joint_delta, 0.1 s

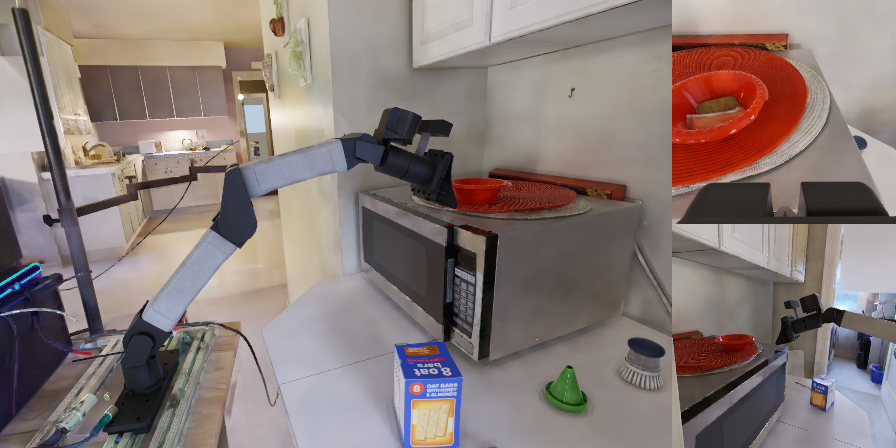R joints 7 134 145 -33 -3 -1, 633 89 342, 92 16 -37, 17 -98 0, 0. Camera 295 -607 519, 12 95 -27, 99 -14 -5

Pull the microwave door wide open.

R509533506489509501500
